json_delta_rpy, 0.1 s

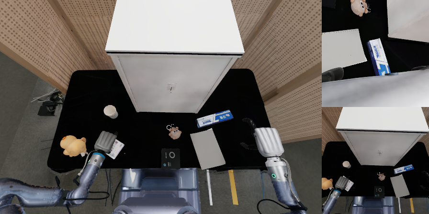R 316 -394 280, 40 43 -81, 91 -5 42, 96, tips -12 78 136, -17 158 142, -21 85 84, -35 80 71, -51 87 61. L 302 258 78, -2 13 -99, 98 -20 -5, 90, tips -18 83 133, -12 158 137, 6 84 83, 22 84 71, 39 90 64. Camera 193 -25 891, 38 0 -93, -1 -100 0

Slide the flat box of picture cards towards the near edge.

{"right": {"grip": 0.99}, "left": {"position": {"x": 2.5, "y": 16.3, "z": -2.5}, "rotation": {"roll": 0.9, "pitch": -0.3, "yaw": 2.0}, "grip": 1.00}}
